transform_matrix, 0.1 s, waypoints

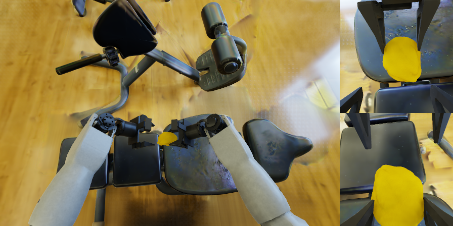R 639 23 104, -2 76 -65, 100 -1 -4, 56. L 644 104 129, 4 -76 -65, -100 -1 -5, 82. Base. Camera 378 58 860, 45 -4 -89, -1 -100 4
right matrix: 0.037 0.999 -0.020 0.639 0.648 -0.009 0.762 0.023 0.761 -0.042 -0.648 0.104; gripper: 0.056
left matrix: -0.036 -0.999 0.041 0.644 -0.648 -0.008 -0.761 0.104 0.761 -0.054 -0.647 0.129; gripper: 0.082
base: 0.000 0.000 0.000

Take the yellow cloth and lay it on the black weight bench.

right matrix: 0.029 0.999 -0.022 0.639 0.646 -0.002 0.763 0.023 0.763 -0.036 -0.646 0.104; gripper: 0.049
left matrix: -0.039 -0.998 0.043 0.644 -0.645 -0.008 -0.764 0.104 0.763 -0.058 -0.644 0.129; gripper: 0.083
